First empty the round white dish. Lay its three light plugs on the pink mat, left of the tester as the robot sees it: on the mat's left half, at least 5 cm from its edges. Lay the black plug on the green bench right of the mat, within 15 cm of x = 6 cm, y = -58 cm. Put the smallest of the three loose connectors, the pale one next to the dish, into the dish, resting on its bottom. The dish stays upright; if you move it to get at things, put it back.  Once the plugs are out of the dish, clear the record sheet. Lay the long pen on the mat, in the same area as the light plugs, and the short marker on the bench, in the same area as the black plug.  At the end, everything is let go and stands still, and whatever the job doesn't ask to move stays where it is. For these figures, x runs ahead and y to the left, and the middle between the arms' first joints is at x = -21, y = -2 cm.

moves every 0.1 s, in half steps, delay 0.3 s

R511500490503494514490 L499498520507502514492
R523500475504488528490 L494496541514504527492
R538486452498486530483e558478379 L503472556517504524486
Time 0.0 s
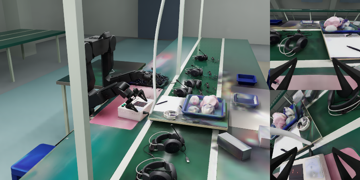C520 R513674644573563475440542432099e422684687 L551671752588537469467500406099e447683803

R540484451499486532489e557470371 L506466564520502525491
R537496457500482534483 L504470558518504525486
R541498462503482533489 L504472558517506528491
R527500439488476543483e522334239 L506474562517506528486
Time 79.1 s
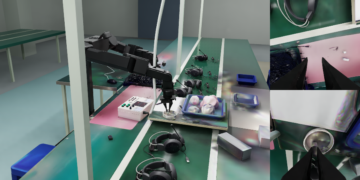C520 R554678639506600498599494492012e489593646 L547667786523596487450500414040e493618857

R471476443503504497500
R471486449
R462490437502502499500
R449488436500506500500
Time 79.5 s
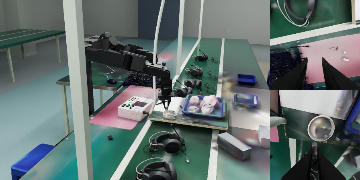C520 R549672630507600499599493490012e484588638 L547667786523596487450500414040e493618857

R440488447499506498500
R436490466506504498500
R436488489506502498500
R438484512505500496500
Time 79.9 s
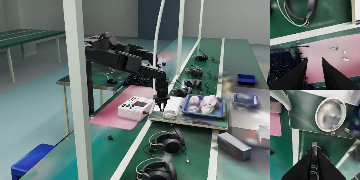C520 R539673619505600498599494488012e476586629 L547667786523596487450500414040e493618857

R439482520507498495500
R444486533507500495500
R451488548505502496500
R455488559
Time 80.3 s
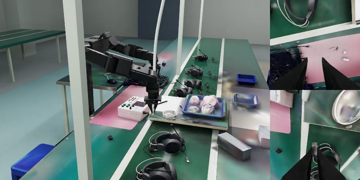C520 R525673618505600500599496487012e463585617 L547667786523596487450500414040e493618857

R462490565
R466492565504500499500
R469496567
R473496567503500501500
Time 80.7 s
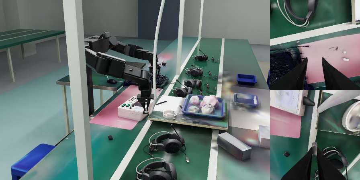C520 R516673629506600502599494485012e455585611 L547667786523596487450500414040e493618857

R476496568
R480498569503500501500
R483500576
R484502578503500501500
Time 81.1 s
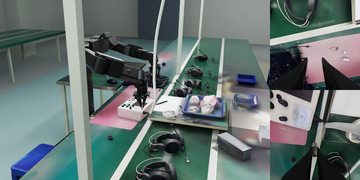C520 R511673642506600502598495483012e453585611 L547667786523596487450500414040e493618857

R485502588
R482508592505494502500e526524514
R480510590506496504500e526530514
R486506590507498502500
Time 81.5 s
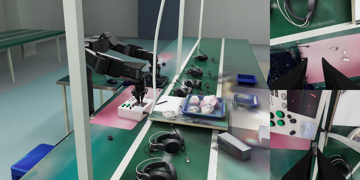C520 R509672654507600502598494479012e455586612 L547667786523596487450500414040e493618857

R493498592504496501500
R490498595504496501500
R489502591506496500500
R484502591507496502500
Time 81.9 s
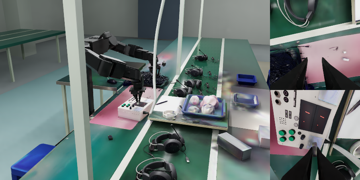C520 R506675668505600503598496478012e460590615 L547667786523596487450500414040e493618857

R485502588
R487500592504496501500e538538533
R485500593505496502500e538540535
R485502593507498502500
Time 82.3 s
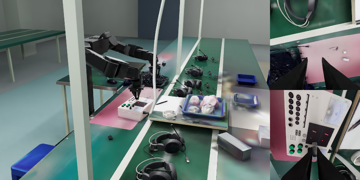C520 R504676682505600504597496478012e467594620 L547667786523596487450500414040e493618857

R487500588507498502500
R485498588507498502500
R485500586
R484500589
